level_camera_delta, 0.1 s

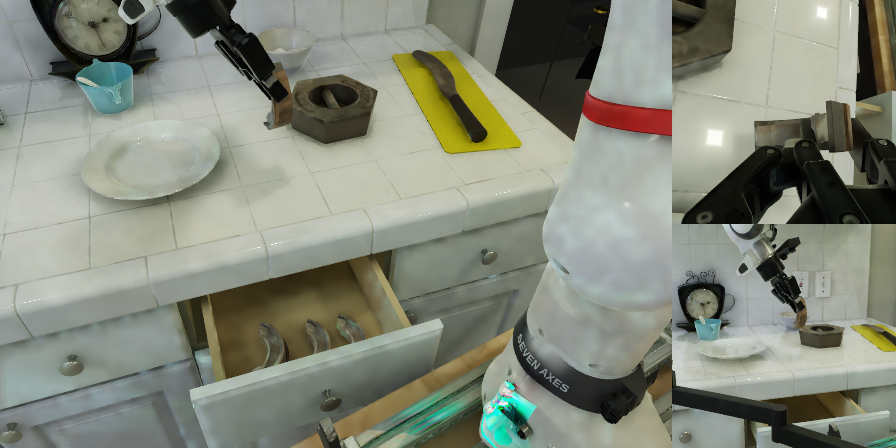R -80 347 634, 58 81 -4, 42 -34 -84, 29. Camera 714, 1 69 73, 100 -1 0

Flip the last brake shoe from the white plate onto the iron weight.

R564493534511509458471
